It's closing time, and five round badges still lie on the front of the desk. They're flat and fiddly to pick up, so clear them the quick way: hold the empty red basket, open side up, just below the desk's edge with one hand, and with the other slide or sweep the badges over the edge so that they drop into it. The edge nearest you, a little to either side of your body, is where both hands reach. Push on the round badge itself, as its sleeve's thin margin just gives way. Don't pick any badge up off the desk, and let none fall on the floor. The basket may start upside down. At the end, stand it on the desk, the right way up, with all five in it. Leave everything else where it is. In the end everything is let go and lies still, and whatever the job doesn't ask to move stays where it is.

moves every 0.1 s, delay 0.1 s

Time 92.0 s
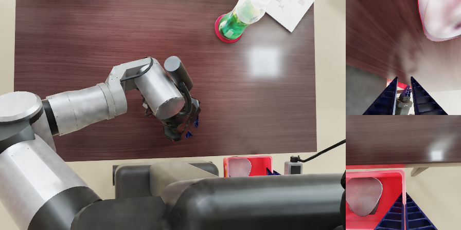C579 R617730225498586552600500504005e621610156 L551715253545585473553500585028e461634250

L487500507500498500500
L486501507e491498492
L486500505500498500500e491499492
L486500505
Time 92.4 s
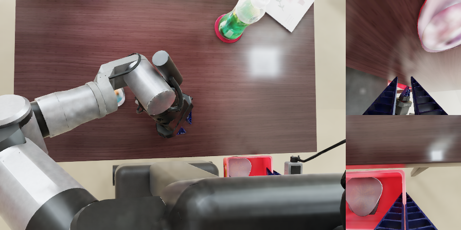C579 R617730225498586552600500504005e621610156 L546715256546585473551499586028e458633248

L486500506499498500500
L490500505
L489501505
L488501506500498500500
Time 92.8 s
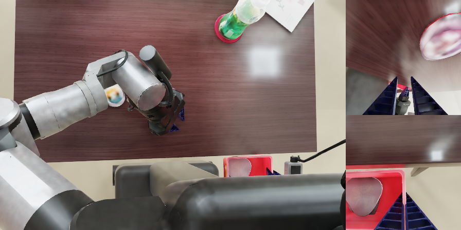C579 R617730225498586552600500504005e621610156 L542715258546585473550500587028e455631247

L486501507
L486500506500498500500
L486500507
L486501507500498501500
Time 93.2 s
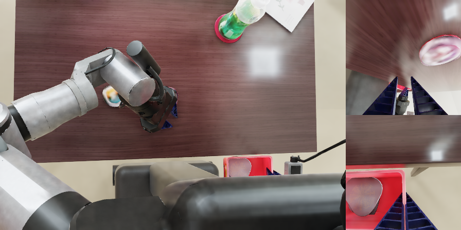C579 R617730225498586552600500504005e621610156 L536715260547585475548500588028e452629245

L486501507
L489501504500498500500
L489501504
L487500505
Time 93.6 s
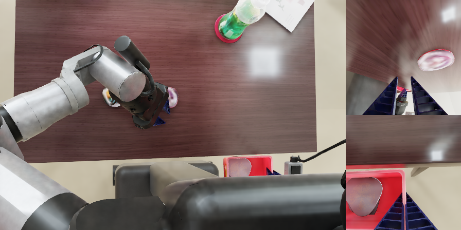C579 R617730225498586552600500504005e621610156 L532715262547585476546500589028e450628245

L485500507500498500500
L485501506
L486501506500498501500
L486500507500497501500
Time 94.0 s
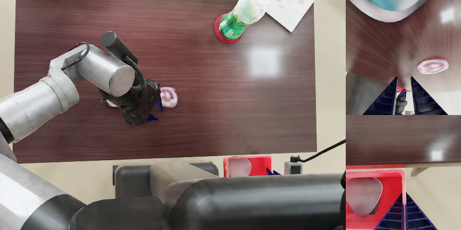C579 R617730225498586552600500504005e621610156 L526715265548585477545500590028e448626243

L485500506e496499493
L489501505e497501494
L490501504
L488500505500498500500
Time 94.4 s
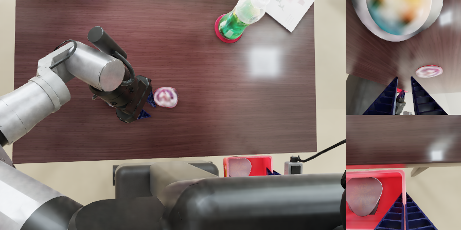C579 R617730225498586552600500504005e621610156 L522715267548585478543500590028e446625242

L484501506
L485501506500498500500
L486500506
L485500506499498501500
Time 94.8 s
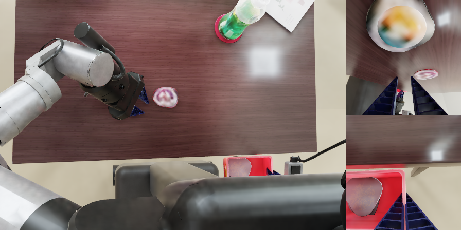C579 R617730225498586552600500504005e621610156 L517715269549585479541499591028e445624241

L485500506
L489501505
L489501505500498500500
L487500505
